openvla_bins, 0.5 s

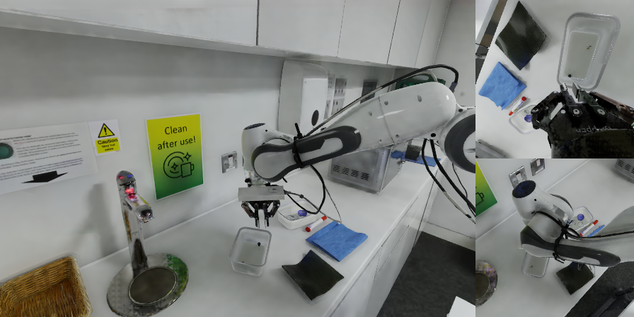R 84 225 788, 11 94 32, -99 6 15, 22. Camera 555, 1 -94 -33

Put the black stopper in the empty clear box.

122 131 123 127 138 130 66
